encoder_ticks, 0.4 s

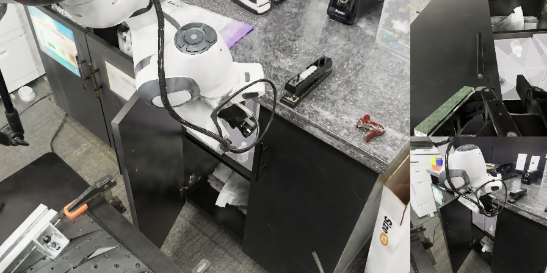R joints 25 52 -11 -105 58 180 -38, 679 86 315, 39 0 -92, 1 100 0, 35. Camera 122 -360 1052, 48 48 -73, 71 -70 0
2337,2644,1922,852,2711,4093,1614,35

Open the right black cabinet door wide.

2190,2712,2046,937,2704,4147,1474,35
